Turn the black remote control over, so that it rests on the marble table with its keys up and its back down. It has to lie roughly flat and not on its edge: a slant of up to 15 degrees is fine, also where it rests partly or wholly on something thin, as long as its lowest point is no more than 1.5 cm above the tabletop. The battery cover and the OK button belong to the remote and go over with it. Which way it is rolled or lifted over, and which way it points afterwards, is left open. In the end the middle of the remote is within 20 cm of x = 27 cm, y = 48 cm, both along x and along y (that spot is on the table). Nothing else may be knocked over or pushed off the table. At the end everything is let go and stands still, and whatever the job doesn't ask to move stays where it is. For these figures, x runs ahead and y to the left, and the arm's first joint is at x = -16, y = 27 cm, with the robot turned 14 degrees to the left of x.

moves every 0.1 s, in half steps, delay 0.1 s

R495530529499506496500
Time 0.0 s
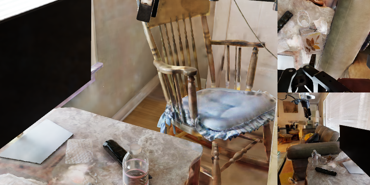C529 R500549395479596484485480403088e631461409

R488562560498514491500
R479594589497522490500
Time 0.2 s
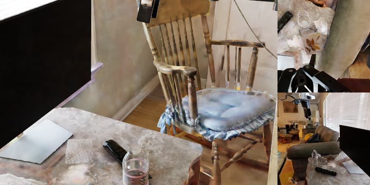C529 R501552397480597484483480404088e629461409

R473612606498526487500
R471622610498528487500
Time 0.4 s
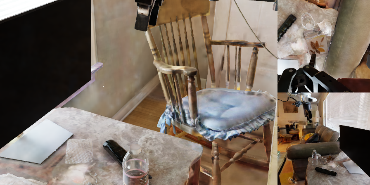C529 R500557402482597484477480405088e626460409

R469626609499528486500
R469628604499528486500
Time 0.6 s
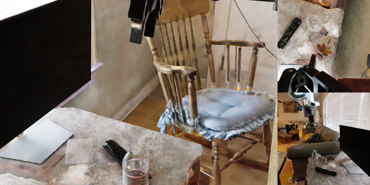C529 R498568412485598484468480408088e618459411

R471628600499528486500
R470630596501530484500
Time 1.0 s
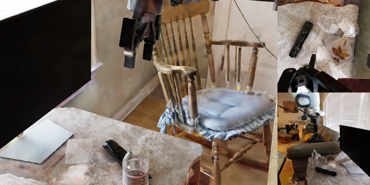C529 R497588425490598485454482413088e601460416

R461636585501534482500
R460642580501536482500
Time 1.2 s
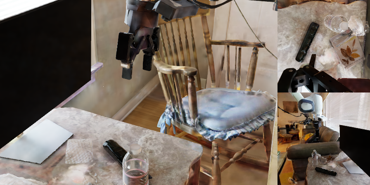C529 R496595430493599485448483416088e594462418

R460646576502536483500
R463652571504536482500
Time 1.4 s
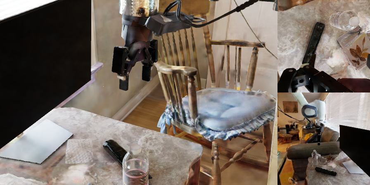C529 R495608436497599485439486422088e582466423

R464654565504538482500
R466658558505538481500
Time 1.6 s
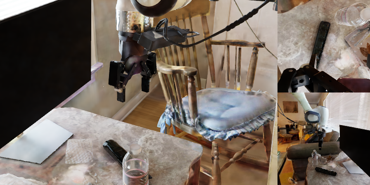C529 R494618440500599486432490428088e573471426

R467660553507538482500
R468652544506534485500
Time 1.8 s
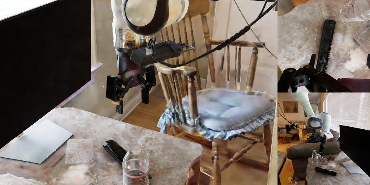C529 R493629444504599486425494434088e564477429

R471644535508530487500
R471622525506520491500
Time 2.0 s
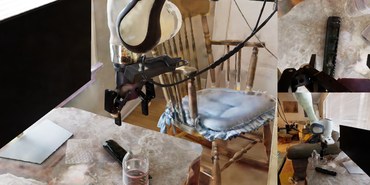C529 R493638446506599486421496439088e559482431

R473602518506512495500
R472578513504508499500
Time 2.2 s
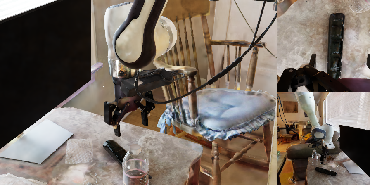C529 R493649447509599487418499443088e552490433

R477562513503506500500
R478538511
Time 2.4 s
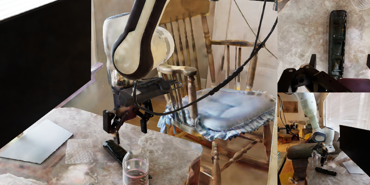C529 R492654447509599487418500443088e549494434

R479520509
R480508507
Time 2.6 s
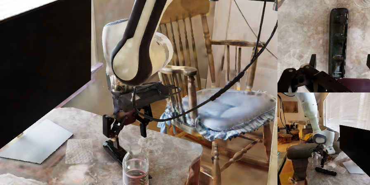C529 R492656448509599487418500443088e548496434

R483500508
R485500506
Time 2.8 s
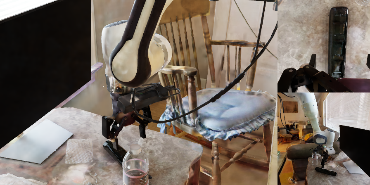C529 R491656448509599487418500443088e547497434

R488500507
R491500504
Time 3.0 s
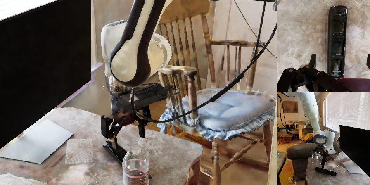C529 R490656448508599488417500444088e547497434

R495502504
hold
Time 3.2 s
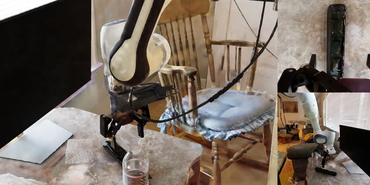C529 R490656448508599488417500445088e547497434

hold
hold
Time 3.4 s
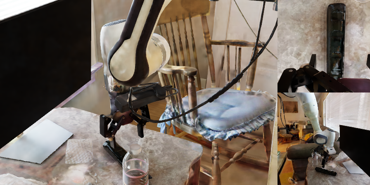C529 R490656449508599488416500445088e547497434

hold
hold
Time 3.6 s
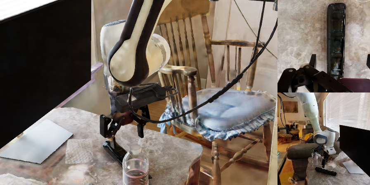C529 R490657449508599488416500445088e547497434

hold
hold
hold
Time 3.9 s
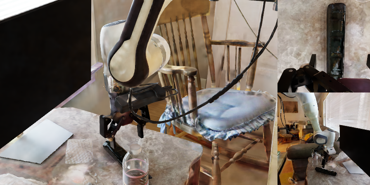C529 R490657448508599488416500445088e547497434

hold
hold
R502528496500500500484
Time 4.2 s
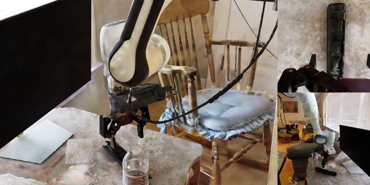C529 R490657449508599488416500445088e547497434

R502554493500500500484
R503574490500500500486
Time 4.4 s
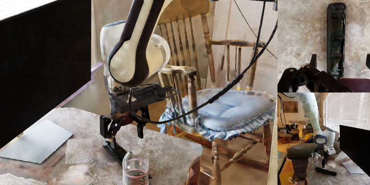C529 R490658448508599488416500445076e546499434

R500564490
R497560490
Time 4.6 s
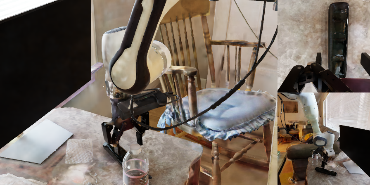C529 R491664448508599489416501445072e544502434

R493550490
R493542490
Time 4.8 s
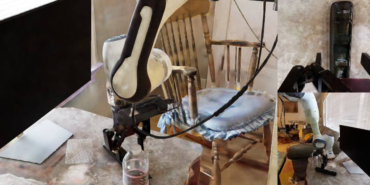C529 R492667448509599489416501445072e542505435

R493538490
R493528490
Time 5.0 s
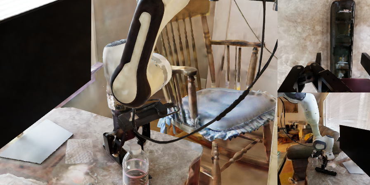C529 R492670448509599489416501445072e541507435

R493524490
R493520490
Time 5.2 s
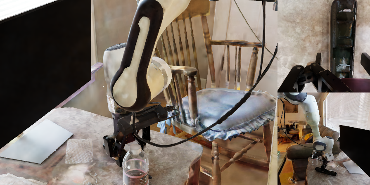C529 R492672448509599489416502445072e541509435

R493520490
R494522489
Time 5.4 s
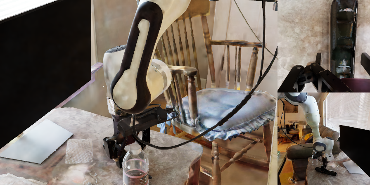C529 R492673448509599489416502445072e540510435

R494520489
R494514489
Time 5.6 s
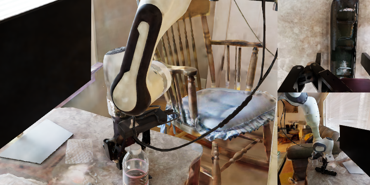C529 R492674447509599489416502445072e540511435

R493508490
R494504492
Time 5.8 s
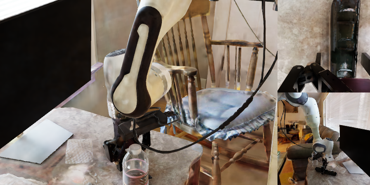C529 R492676447509599489416502445072e540512435

R494502492
R494502492
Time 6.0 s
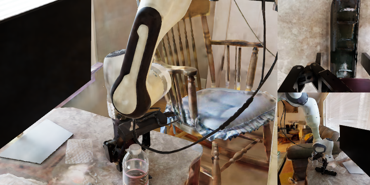C529 R492676447509599489416502445072e540512435

R495504494
R498502497498498501460
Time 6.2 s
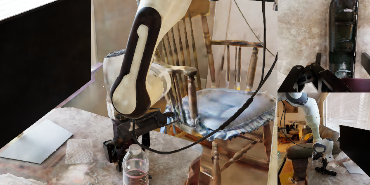C529 R491676446508599489416501445072e539512435

R500502500498500501460
R501500502498500501460
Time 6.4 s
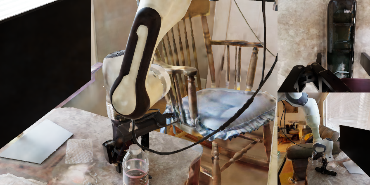C529 R491676446508599489416501445060e539512435

R501500502498498501460
R501498502500498500460
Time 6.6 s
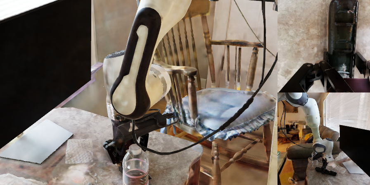C529 R491676446508599488416500446049e539512436

R500498500500498500460
R500498500500498500460
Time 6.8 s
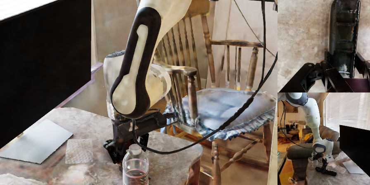C529 R491676446508599488416500446047e540512436

R499490521500498500460
R495482544
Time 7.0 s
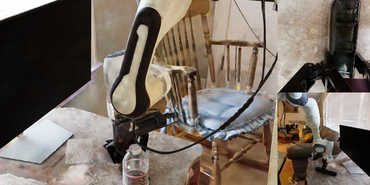C529 R491676446508599488416500445047e540512436

R493480570
R493480593
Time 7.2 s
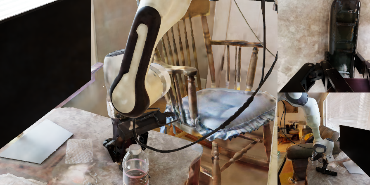C529 R490675450506599488416499445047e540513438

R499482581
R499488581
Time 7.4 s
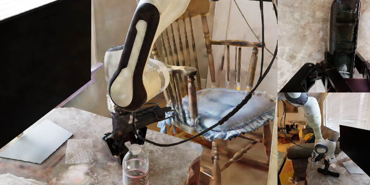C529 R489675455505599489416498446047e541513440

R499492581500498493490
R498496564500498493490
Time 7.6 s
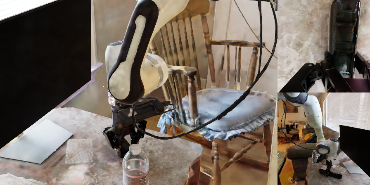C529 R489674461505599488416498446047e542513443

R497502562500498493490
R498506560501496494490
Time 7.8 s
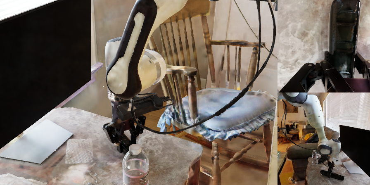C529 R488673468505599488416498446047e543514445

R500512553501496494490
R502516549501496494490
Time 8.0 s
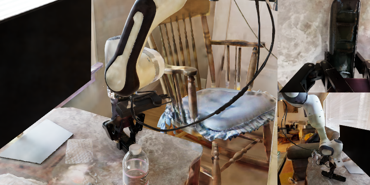C529 R487674471505599488416498446047e543515447

R504514532500498493490
R505510519500498493490
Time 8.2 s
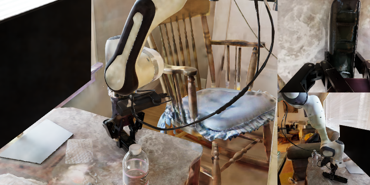C529 R487675474505599488416498446047e543516448

R504504509500496493522
R504498505500496493522
